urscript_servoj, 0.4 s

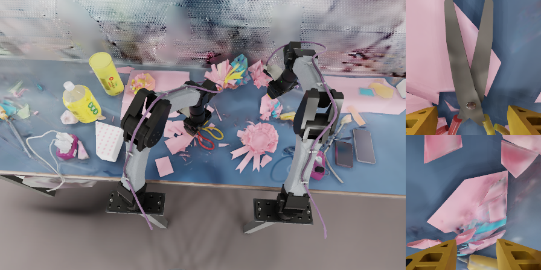R joints 0 128 114 -67 -5 -35, 470 -259 89, 15 9 -98, 57 -82 2, 29. L joints -32 119 84 -54 2 -86, 324 61 17, 0 -3 -100, 81 -59 2, 56. Camera -158 22 876, 46 2 -89, 6 -100 1
servoj([-0.0046, 2.2337, 1.9876, -1.1742, -0.0842, -0.6115]) # right
rq_move(177) # right
servoj([-0.5622, 2.0780, 1.4575, -0.9377, 0.0276, -1.5000]) # left
rq_move(102) # left

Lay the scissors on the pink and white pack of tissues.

servoj([-0.0057, 2.2390, 1.9853, -1.1750, -0.0927, -0.6177]) # right
servoj([-0.5608, 2.0739, 1.4339, -0.9176, 0.0285, -1.4929]) # left
rq_move(106) # left
